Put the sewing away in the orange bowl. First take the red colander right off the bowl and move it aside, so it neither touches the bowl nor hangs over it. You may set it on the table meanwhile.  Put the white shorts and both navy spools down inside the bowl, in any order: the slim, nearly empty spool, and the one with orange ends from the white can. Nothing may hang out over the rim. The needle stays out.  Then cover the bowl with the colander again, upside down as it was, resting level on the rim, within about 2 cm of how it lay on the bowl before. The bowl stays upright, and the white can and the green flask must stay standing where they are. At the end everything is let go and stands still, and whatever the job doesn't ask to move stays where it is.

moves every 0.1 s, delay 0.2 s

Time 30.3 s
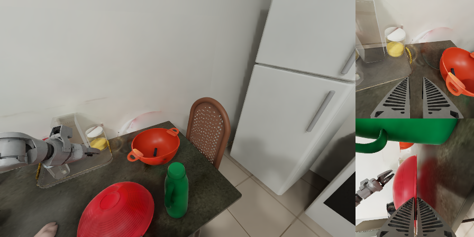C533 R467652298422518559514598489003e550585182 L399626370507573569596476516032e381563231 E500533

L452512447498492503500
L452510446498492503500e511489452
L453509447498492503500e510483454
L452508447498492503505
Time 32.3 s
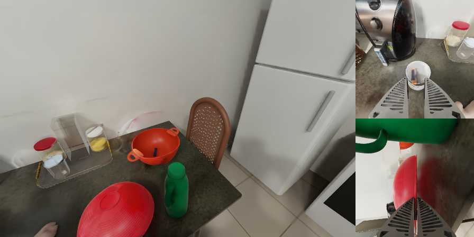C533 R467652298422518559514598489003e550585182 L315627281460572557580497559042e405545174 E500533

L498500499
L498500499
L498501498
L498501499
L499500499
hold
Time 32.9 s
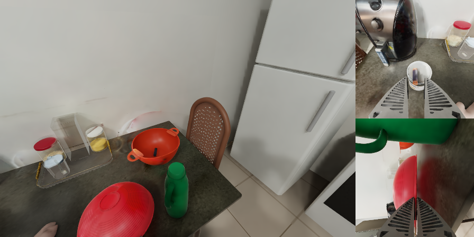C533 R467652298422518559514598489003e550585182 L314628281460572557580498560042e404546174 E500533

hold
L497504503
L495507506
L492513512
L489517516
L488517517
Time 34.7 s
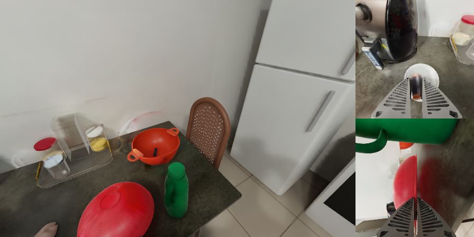C533 R467652298422518559514598489003e550585182 L306640291460572557580498560026e396552184 E500533

L501500500500500500490
L500500500500500500492
L500500500500500500495
L500500500500500500495
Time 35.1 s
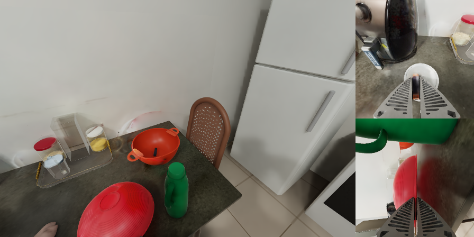C533 R467652298422518559514598489003e550585182 L306640291460572557580498560017e396552184 E500533

L500493500500500500505
L500486500
L504478503
L508474506500501499500
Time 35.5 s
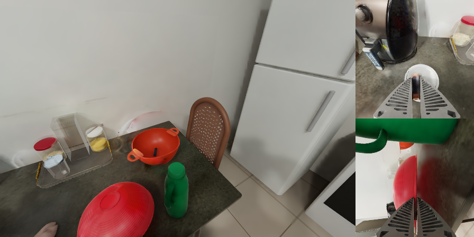C533 R467652298422518559514598489003e550585182 L306638291460572557580498560017e396551184 E500533

L520484518500503498500
L531496528501505498500
L543501541502507498500
L549501546502507497500
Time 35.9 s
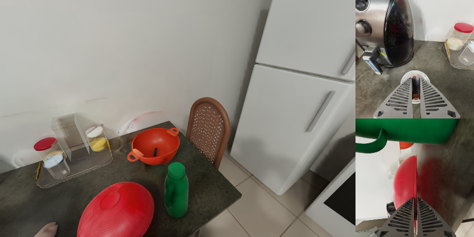C533 R467652298422518559514598489003e550585182 L311631296462572558581496558017e396550184 E500533

L552500549503508497500
L551500549503508498500
L552499548503508498500
L552497548503508498500
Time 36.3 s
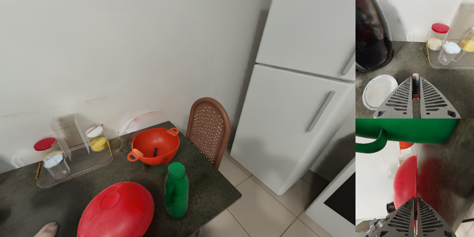C533 R467652298422518559514598489003e550585182 L330631313470571564586492550017e394555188 E500533

L552497548503508498500
L553497548503508498500
L553496547503508498500
L553494547503508498500
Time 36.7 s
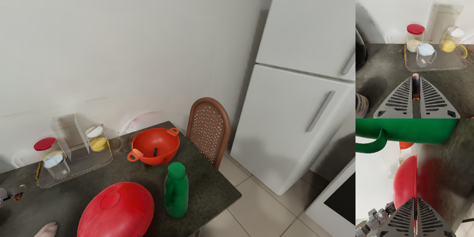C533 R467652298422518559514598489003e550585182 L351632332479570569591488540017e392560195 E500533

L553493547503508499500
L553492547504508499500e493515532
L553491547504508498500e494515535
L553490546503507498500
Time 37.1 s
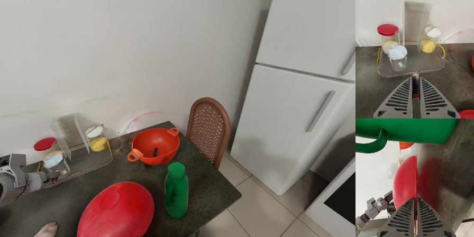C533 R467652298422518559514598489003e550585182 L372632349489569572594484529017e388565206 E500533

L553490545503507499500
L552489546503507499500
L552489545502507499500
L552488545502507499500
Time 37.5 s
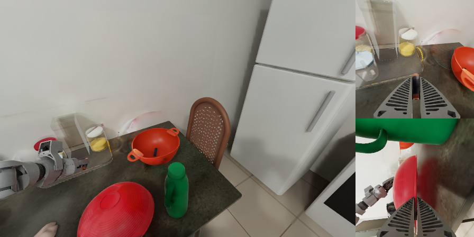C533 R467652298422518559514598489003e550585182 L392632364498567574596481520017e386569219 E500533

L552489545503507500500
L552489545502507500500
L552490544501506500500
L552490545501506500500
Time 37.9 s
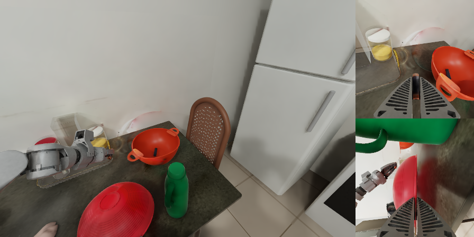C533 R467652298422518559514598489003e550585182 L418632381508567574598480508017e385572240 E500533

L555496542499507500500
L554500541498507501500
L553507540496506503500
L553514537494506504500
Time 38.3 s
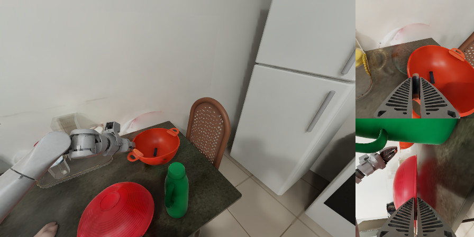C533 R467652298422518559514598489003e550585182 L441635396515570570598480499017e391575263 E500533

L553521532492505506500
L552527528491505507500
L548530521491504507500
L542530516491503507500
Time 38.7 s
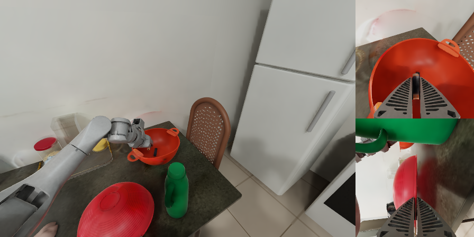C533 R467652298422518559514598489003e550585182 L461646407514579560599487493017e406576287 E500533

L530525509494502506500
L520519506497501504500
L509515503
L505512502
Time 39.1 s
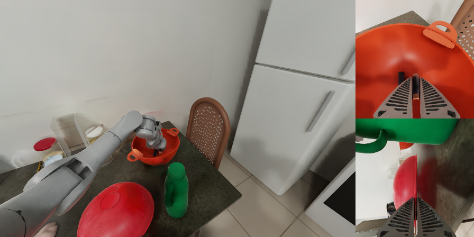C533 R467652298422518559514598489003e550585182 L475659412508586550599496490017e422572302 E500533

L502507502
L501502501
hold
hold
